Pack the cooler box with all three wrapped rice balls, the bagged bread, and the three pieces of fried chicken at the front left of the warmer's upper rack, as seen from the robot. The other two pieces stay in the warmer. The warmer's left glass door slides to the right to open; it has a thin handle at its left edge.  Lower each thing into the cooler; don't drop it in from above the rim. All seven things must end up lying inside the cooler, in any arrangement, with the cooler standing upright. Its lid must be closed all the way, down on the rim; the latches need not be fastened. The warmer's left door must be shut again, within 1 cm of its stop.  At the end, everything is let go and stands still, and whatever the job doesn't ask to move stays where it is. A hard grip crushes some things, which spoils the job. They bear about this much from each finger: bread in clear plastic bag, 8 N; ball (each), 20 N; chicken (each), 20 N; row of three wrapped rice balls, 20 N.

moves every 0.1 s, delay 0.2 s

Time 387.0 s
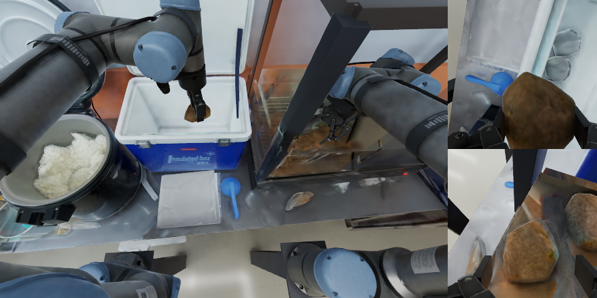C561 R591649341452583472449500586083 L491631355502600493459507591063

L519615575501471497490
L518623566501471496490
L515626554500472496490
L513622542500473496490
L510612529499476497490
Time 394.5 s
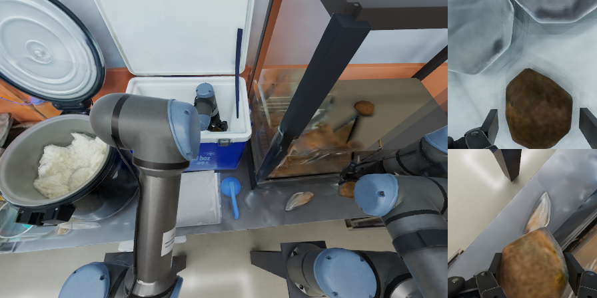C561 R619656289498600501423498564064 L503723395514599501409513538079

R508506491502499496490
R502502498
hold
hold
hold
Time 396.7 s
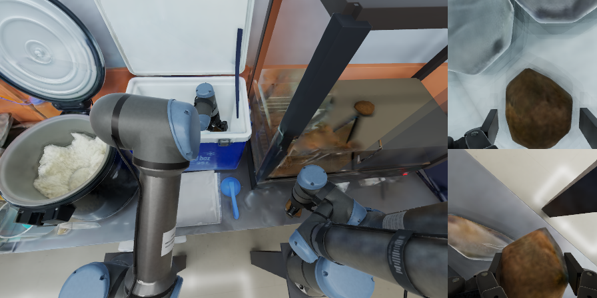C561 R588708286518598488433503426063 L503723395514599501409513538079

hold
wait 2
R497500501500499499490
R490501501500496497490
R480502502501491495490
R471503501501486492490
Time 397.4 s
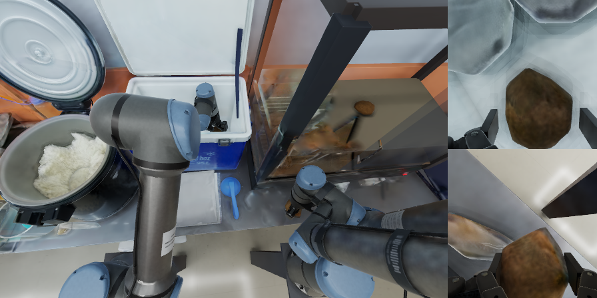C561 R587709286519597488434503425063 L503723395514599501409513538079

R464503501502483491490
R461502499503481490490
R461502496505481491490
R465501494506483492490
R471501494505487494490
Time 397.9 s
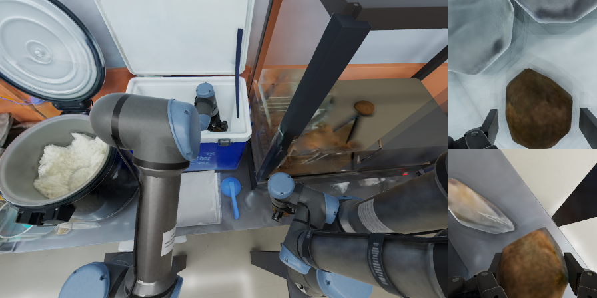C561 R572710286534594498457514411063 L503723395514599501409513538079

R481500496504491496490
R491500498502496498490
hold
hold
hold
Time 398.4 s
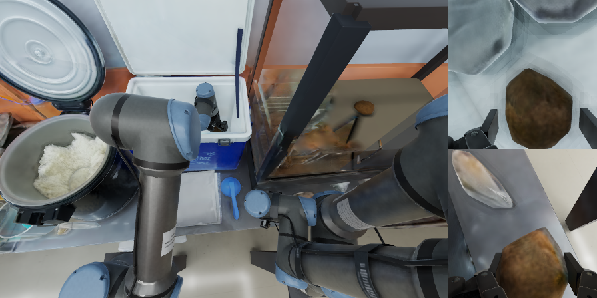C561 R564710285539592508470521407063 L503723395514599501409513538079

hold
R498502500499500499490
R493506500496499496490
R486513499492497493490
R481522499489497490490
R480531499487496489490
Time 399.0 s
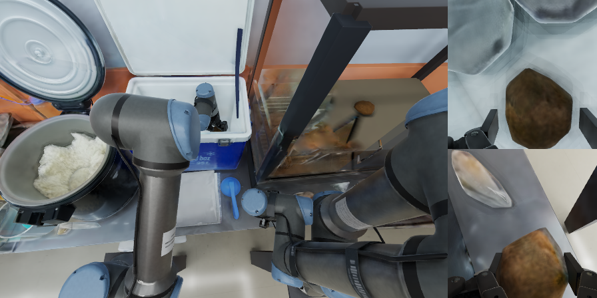C561 R562712285542591505472518406063 L503723395514599501409513538079

R481537499487497489490
R485539499487497490490
R489535499489499492490
R495525499492499495490
R498511499496500498490
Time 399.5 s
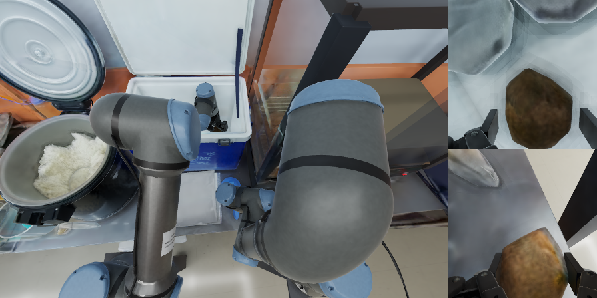C561 R554727285556582490478503403063 L503723395514599501409513538079

R500503499
hold
hold
hold
R500504500
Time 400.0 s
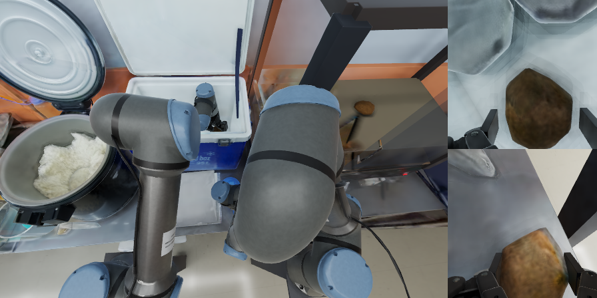C561 R553730284557581487478500402063 L503723395514599501409513538079

R500509500
R501511500
R501509500
R500505500
R500504500
R500502500500499500522
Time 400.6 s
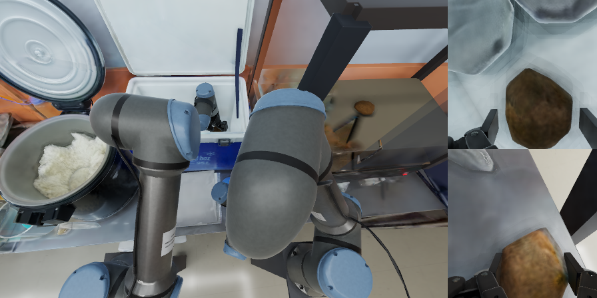C561 R553733284557581487478500403063 L503723395514599501409513538079

R500501500500500500522
R500500500500500500522
R501500500500500500510
hold
hold
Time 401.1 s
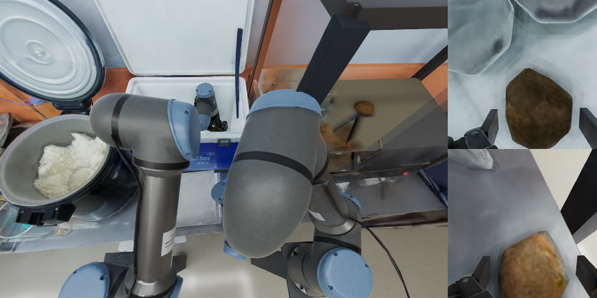C561 R553734284557581487478500402085 L503723395514599501409513538079

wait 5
R499495501
R497490501
R495486501
R494485501
R494486501
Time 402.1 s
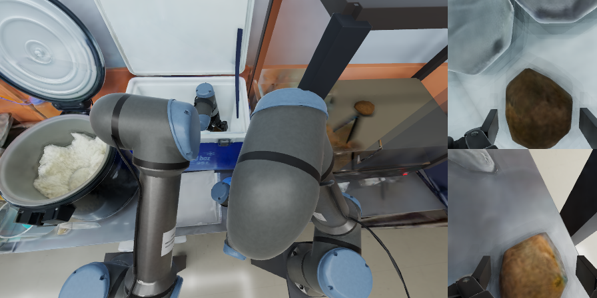C561 R553731284557581487478500402085 L503723395514599501409513538079

R493486501
R493486501
R493484501
R494487501
R496493501
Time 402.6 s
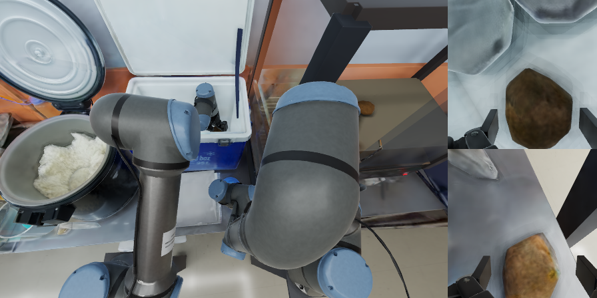C561 R551725285558581487478500402085 L503723395514599501409513538079

R497498500
R499500500
hold
R500496497500499502500
R505487489500497507500
R512476478499494513500
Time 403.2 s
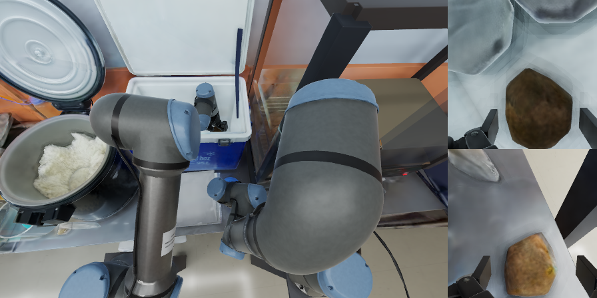C561 R550723285557581488478500402085 L503723395514599501409513538079

R519471471499491518500
R523474470498490519500
R523481474499490517500
R517489483499493512500
R507495492499497506500
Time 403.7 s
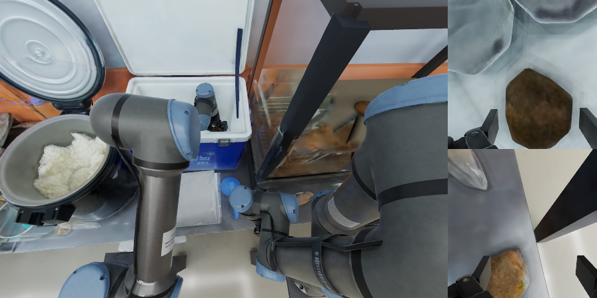C561 R558712274537592492491495400085 L503723395514599501409513538079

R501499498
hold
hold
hold
R500499501501501501500
